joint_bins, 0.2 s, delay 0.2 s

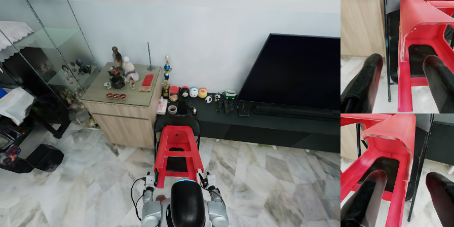R joints 27 -6 -5 -14 6 6 25, 234 -175 319, 89 24 -38, 24 -97 -3, 48. L joints 31 6 3 -25 -3 11 -13, 238 177 319, 92 -8 -38, -8 -100 2, 47. Camera -49 63 1351, 62 0 -78, 0 -100 1

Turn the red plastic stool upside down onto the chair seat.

120 132 128 141 128 119 124 150 119 127 128 145 128 112 128 149
